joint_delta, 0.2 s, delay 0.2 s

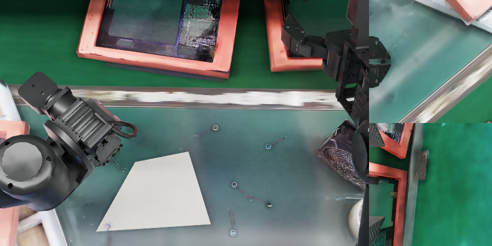R joints -15 -9 -2 -126 -11 79 4, 592 -231 158, 82 12 -56, 14 -99 0, 108. L joints -61 50 -86 -126 150 -38 86, 369 144 29, -1 1 -100, 76 -65 -1, 7. Camera 159 -3 869, 31 0 -95, 1 -100 0

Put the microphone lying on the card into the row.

L476502483492515489492495
